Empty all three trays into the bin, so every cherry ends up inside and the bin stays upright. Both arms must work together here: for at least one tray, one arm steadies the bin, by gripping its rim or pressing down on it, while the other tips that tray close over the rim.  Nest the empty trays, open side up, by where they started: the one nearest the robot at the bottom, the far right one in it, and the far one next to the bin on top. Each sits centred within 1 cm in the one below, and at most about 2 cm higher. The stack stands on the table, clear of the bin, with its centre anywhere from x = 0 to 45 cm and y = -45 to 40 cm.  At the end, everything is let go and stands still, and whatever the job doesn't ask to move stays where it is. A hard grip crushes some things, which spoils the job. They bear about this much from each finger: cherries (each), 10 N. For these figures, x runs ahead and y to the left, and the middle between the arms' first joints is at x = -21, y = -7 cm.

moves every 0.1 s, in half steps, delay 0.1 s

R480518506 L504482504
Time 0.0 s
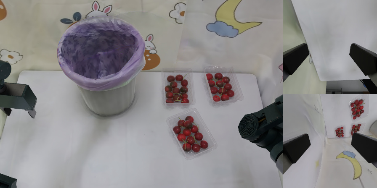C560 R600638337506597524401503510080e563644301 L395712345499600498599500489080e384694284

R465538509 L509464507
R437562514494478499490e489560473 L515442515500498498494
R419578518488458499490e497570468 L520428518500498496494
R417590518484444498486 L526412524503494488494
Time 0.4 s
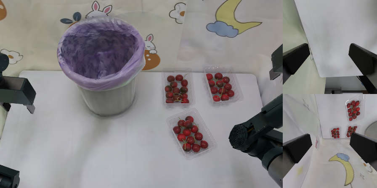C560 R589647340502597523400503499073e558651298 L397703346500600497599500489076e387690289

R408592521482430500489 L529402525502490484495
R409590519480424500486e505548473 L531398525502488480493
R413588518478420498489e524542482 L531398525504488478494
R425588517478420496487 L531398527504488476493
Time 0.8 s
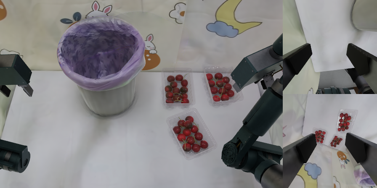C560 R568665344493599509415499448054e556660292 L403683351513599499599487497067e395679302

R424584519480420498490 L533400529502488476495
R424586519480420500487 L538402535502486476494
R426590519478420500489e529502507 L540404538504486476495
R428598521478422498488e534492515 L545418550504488476493
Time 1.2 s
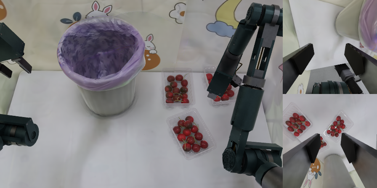C560 R550682348494599490461488409037e557663290 L410663357530595503595470506059e404665312

R438604524480422496491 L550434561502490478494e507442529
R442604524484432498500 L548468562500492484495e490468517
R452602523486444499500 L542496560501492488500
R466580517490462499500e498452522 L533508547499496492500
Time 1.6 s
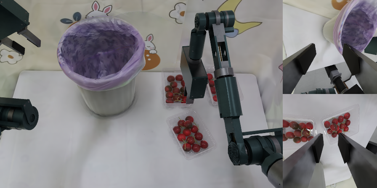C560 R536704353503597476513476404027e559657294 L421652370544590508589455512051e406655317

R477556512494478499500e500452522 L523506534500498496500
R495528509498490498500 L512502517e482500504
R504510500 Le482502502
R506504501 L496500498
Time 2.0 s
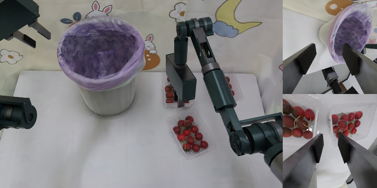C560 R531713355507596473527472408027e558650297 L425653376547588509587453513051e405654318

R506504501
R504504502
R504506502
R504504500
hold
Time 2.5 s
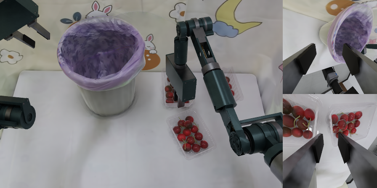C560 R531713355507596473527472408027e558650297 L425653376546588509587453514051e404655318

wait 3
R504512496500498498500 L508510499
R507526491498496498500 L516520496
R511542485496490498500 L525530492
R512552481496486498500 L531538489e492536483
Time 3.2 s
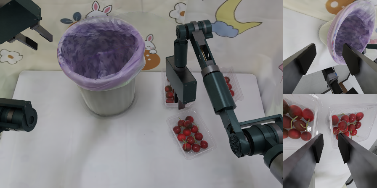C560 R532717354509596473530471409027e559652296 L427656375546588509587453514051e405657316

R510552479496488498500 L533546491e486542481
R508550481496490498500 L531554493
R507538485e518516496 L530548497498500500483
R505528489e520514498 L524542500498500498483
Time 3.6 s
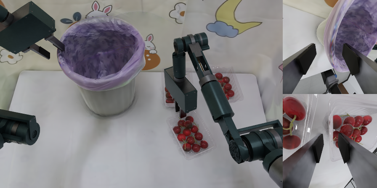C560 R534727350512595471537469412027e560656295 L434665374546588509587453514045e404665312

R508514497 L514530501500500500490e473520491
L510522501500500500495e465516495
R500500500500500500480 L500514502500500502474
R500500500500500500480 L500504500498500500476
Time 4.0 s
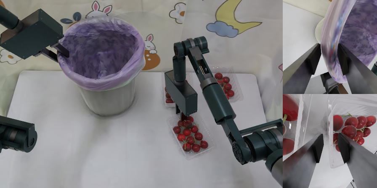C560 R535729349512595471537468413020e562657295 L437671374547588508587452514022e402668310

R500500500500500500494 L500500500500500500493
hold
hold
hold
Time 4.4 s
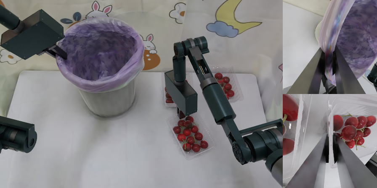C560 R535729349512595471537468413006e562657295 L437671374547588508587453514008e401669310

R500484500500502500508
R500466500
R500448500498510498500
R500436500494520497500 Le476500502
R498442502494518499500e508460521 Le472500503
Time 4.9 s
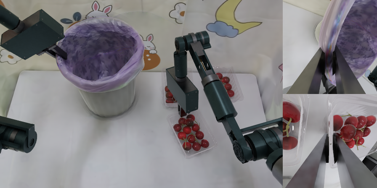C560 R535720349511594468529466411006e562655296 L438671374547588508587452514008e401669310

R498450502496514498500e512468517
R504472504498506498500
R502492502
hold
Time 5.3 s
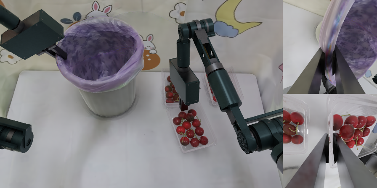C560 R535713349510593465524464410006e563650298 L437671374546588508587453514008e398669311

hold
hold
hold
hold
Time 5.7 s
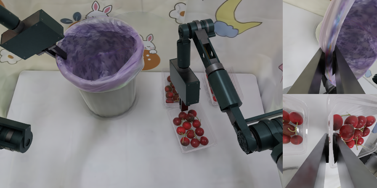C560 R535714349510593465524464410006e563650298 L437671374547588508587453514008e398669311

hold
R493474495500510502500
R487448491499518506500
R481418488499526510500
R474396482499534514500
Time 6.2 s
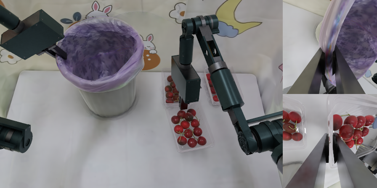C560 R533705347504593463517463409006e564651298 L437671374547588508587453514008e398669311

R465384491502538518500
R462378502502540518500
R454378523502538522500e492454517
R448382539502538524500e494440521
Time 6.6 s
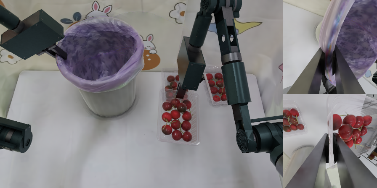C560 R525681347481592465494464407006e563649299 L437671374547588508587453514008e398669311

R447390555502538524500
R442394564505536526500
R435404571509534529500
R427414577513536533500
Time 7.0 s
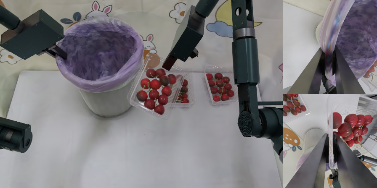C560 R512655361453586479474464410006e560635302 L437671374547588508587453514008e398669311

R420436584518536536500
R414452591522534538500e491514495
R412472589528534541500e488552485
R416490589534532541500
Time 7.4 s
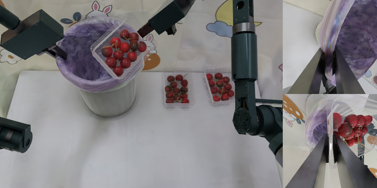C560 R496644378430572505462468413006e556635301 L437671374547588508587453514008e398669311

R432508569538524542500
R448518547544516544500
R468526527542510540500e499612444
R481526514538504537500e511594451
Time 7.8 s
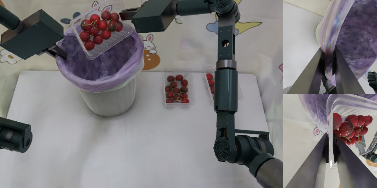C560 R483644393415539535456482412006e550654292 L437671374547588508587453514008e398669311

R493520509535500531500
R498512502531498527500
R502498498527498526500e512536479
R504490496525498526500e521530486
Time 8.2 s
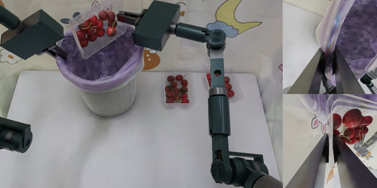C560 R481645394409508541458496409006e550667284 L437671374547588508587453514008e398669311

R505486493526498524500
R507478493526498524500
R509466489527498526500e508506497
R511460489525498526500e514504503
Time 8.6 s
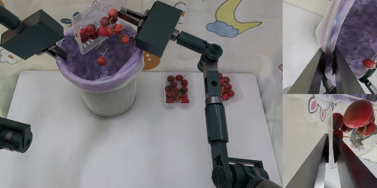C560 R483640392410482539459507409006e551671282 L437671374547588508587453514008e398669311

R509470491522496520500
R507472491520498518500
R504482496511500511500
R500496500e510502503
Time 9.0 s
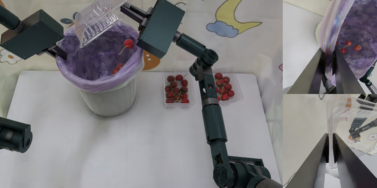C560 R485633390413463533459516410006e552670282 L437671374547588508587453514008e398669311

Re514504503
hold
hold
hold
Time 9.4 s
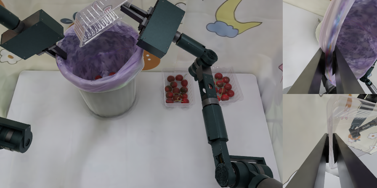C560 R485633390413462533459516410006e553671283 L437671374547588508587453514008e398669311

hold
hold
hold
R508504477499488488500
R514510454499476474500
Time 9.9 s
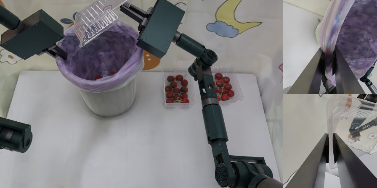C560 R485633389412464531461516409006e555670284 L437671374547588508587453514008e398669311

R527516427504464459500
R537522408507454449500e607482546
R546530399512452443500e606460552
R548538395516450438500
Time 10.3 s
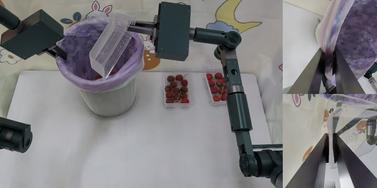C560 R490638372400493502496526404006e571668290 L437671374547588508587453514008e398669311

R550550399516448438500
R551558403516448438500
R554568410520448438500
R552574415524448439500
